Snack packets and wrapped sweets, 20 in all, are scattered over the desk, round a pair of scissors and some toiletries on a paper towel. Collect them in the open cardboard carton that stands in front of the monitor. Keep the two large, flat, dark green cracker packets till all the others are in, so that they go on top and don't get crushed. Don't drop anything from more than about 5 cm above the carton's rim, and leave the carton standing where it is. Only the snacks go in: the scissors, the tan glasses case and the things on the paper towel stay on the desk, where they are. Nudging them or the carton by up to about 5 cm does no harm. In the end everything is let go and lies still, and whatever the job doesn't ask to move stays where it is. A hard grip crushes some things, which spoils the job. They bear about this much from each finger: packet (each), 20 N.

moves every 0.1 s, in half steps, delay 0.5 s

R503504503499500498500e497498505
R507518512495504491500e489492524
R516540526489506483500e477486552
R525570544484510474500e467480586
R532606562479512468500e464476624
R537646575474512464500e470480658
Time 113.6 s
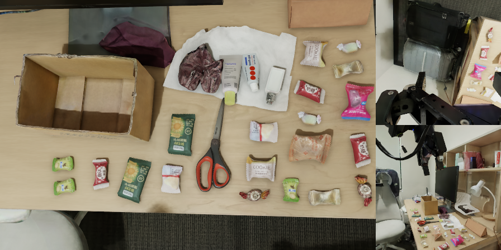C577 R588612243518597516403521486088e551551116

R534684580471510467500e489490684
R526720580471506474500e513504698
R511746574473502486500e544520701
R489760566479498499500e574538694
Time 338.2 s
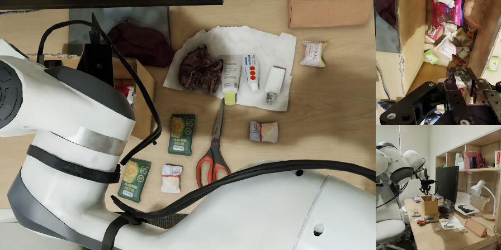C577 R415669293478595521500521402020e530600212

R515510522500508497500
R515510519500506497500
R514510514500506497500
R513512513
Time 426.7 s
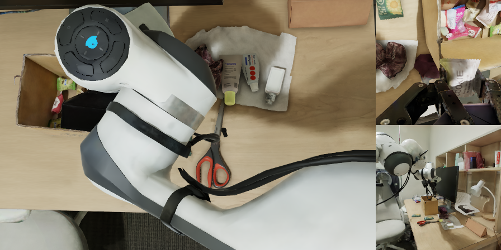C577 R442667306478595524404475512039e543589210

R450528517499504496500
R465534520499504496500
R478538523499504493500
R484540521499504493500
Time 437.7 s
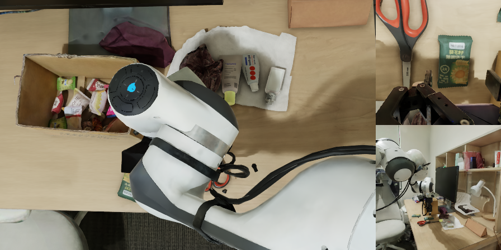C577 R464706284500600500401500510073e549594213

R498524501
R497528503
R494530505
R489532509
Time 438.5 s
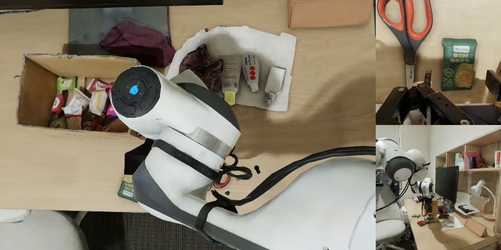C577 R466708283501600499401501510073e550594213

R485538510
R483538511
R483536511
R483534511
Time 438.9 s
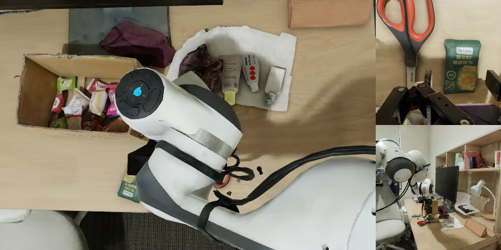C577 R466711282501600499401501510073e550595213

R483534511
R486532511
R488530510
R486526511
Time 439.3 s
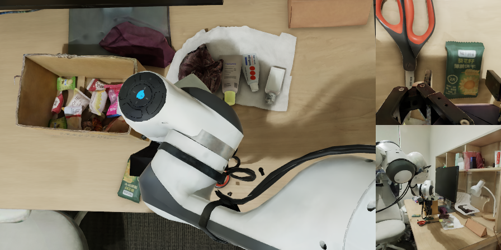C577 R467713282501600499401501510073e549596214

R485522510
R485520510
R483518511
R485518510
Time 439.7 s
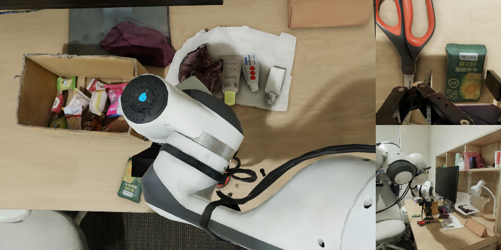C577 R467715282501600499401501510073e549597214

R485516510
R488512510
R493506511
R496502508
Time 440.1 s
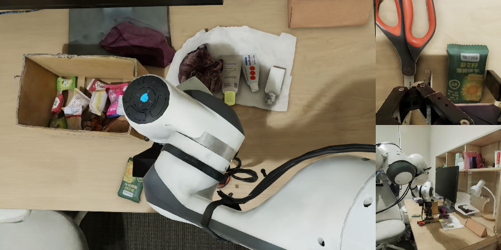C577 R467716282501600499401501510073e549598214

R501498504
hold
R503498497
R503498497
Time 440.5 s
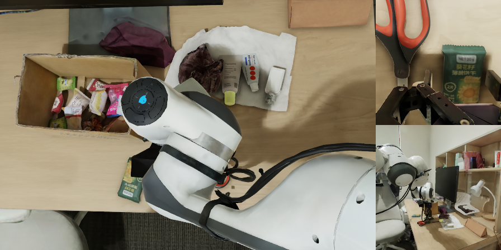C577 R465718283500600499401500510073e548600215

R503498497
R503498497
R503498497
R503498497
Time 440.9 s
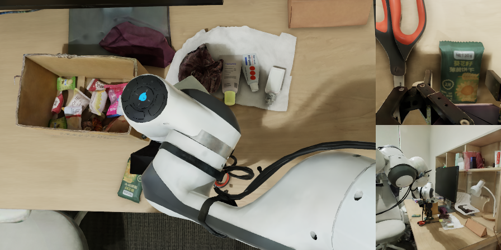C577 R464718284499600500401499511073e548601215

R503498497
R503498497
R503498497
R503498497
R503498497
R503498497
R503498497
R503498497
R503498497500500497477
R503500497500500497477
R502500496500500497480
R500500497500500497490
R499502496
R500504497
R504490499
R509478498501500502500
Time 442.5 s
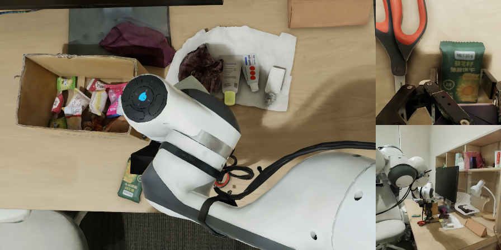C577 R465718284500600500401500511050e548600215

R512448498507500505500
R514420499510500510500
R510384500515502516500
R507360499521502519500
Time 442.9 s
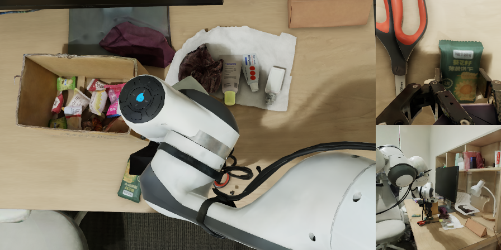C577 R465717283501600500401501510050e549598214

R499348496522502521500
R492346493522504521500
R479352494519504518500
R468358498515504516500
R455382505510506512500
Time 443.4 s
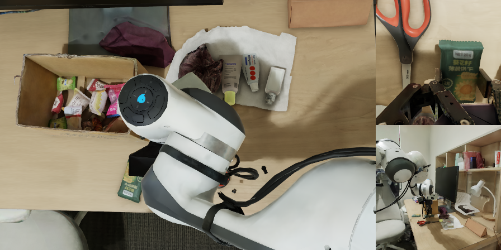C577 R465705285496600506401496509050e552592211

R446402513506506511500
R432430521503506507500
R420446531499506506500
R420460534498506504500
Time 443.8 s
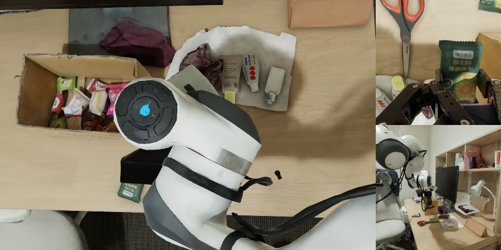C577 R463684285489598516401488507050e556581204

R412472540497506505500
R406484545495506507500
R404494549495506509500
R399500550493508508500
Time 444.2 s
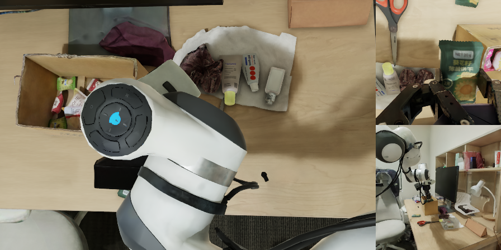C577 R454672286487597520401486506050e552578202

R399506553493508508500
R406508552495508507500
R415520551495508507500
R429530549495506507500
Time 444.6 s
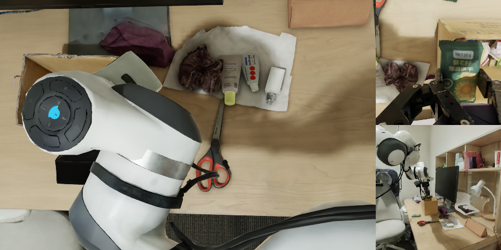C577 R443669289488597521401486506050e544581204

R451532545497506505500
R464538542495506504500
R476538537495504504500
R481538533495504504500
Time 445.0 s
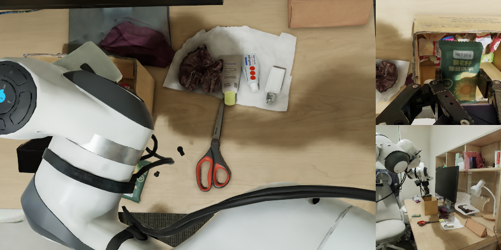C577 R429669292487597520401485506050e533588207

R484536531
R489532527
R490530526
R492528525
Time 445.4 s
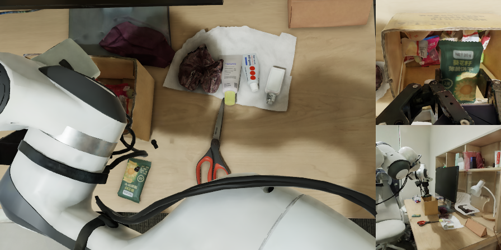C577 R422673295486597520401485508050e526594209

R493528526
R494528525
R498524522
R502520522
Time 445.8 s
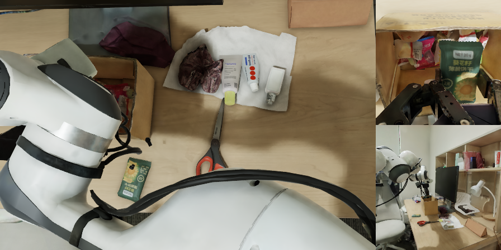C577 R420676296486597519402484508050e523598210

R504516520
R505514522
R505514519
R505516519
